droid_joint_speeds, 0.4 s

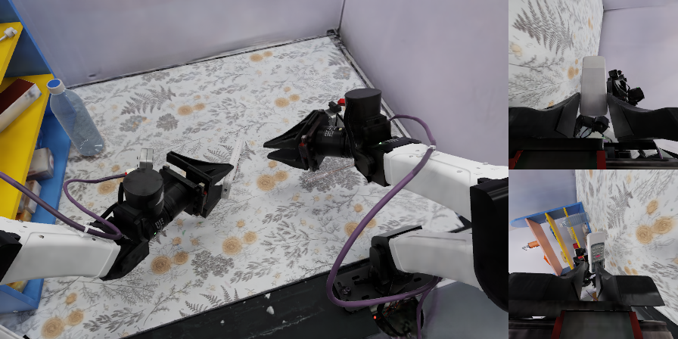R joints 0 63 22 10 -41 77, 275 -166 142, 65 65 -40, -37 -18 -91, 22. L joints -51 96 31 49 0 -86, 257 -55 115, 62 -73 -28, 13 -25 96, 54. Camera -137 3 702, 55 -17 -82, -31 -95 0

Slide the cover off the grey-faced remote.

[0.24, 0.29, 0.54, -0.72, 0.31, -0.52, 0.86, -0.20, -0.01, 0.10, -0.27, -0.35, 0.59, 0.53]
